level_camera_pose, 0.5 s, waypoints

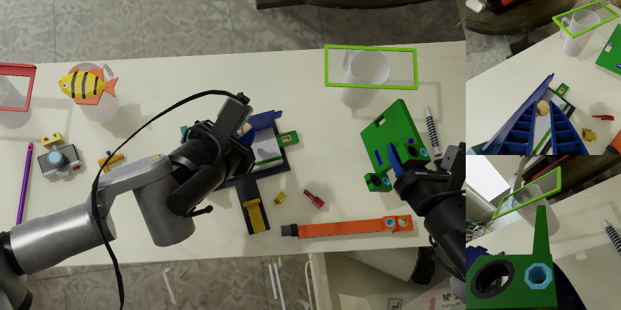R 311 1026 308, -32 44 84, 87 49 8, 14. L 22 966 330, 46 65 60, 82 -7 -56, 17. Camera 1125, 0 96 28, 100 0 0
R578756327468544584587549508014 L505742333546565560582493444017

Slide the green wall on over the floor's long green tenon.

R570755328474564573556571458000 L474730324560552560576486436002
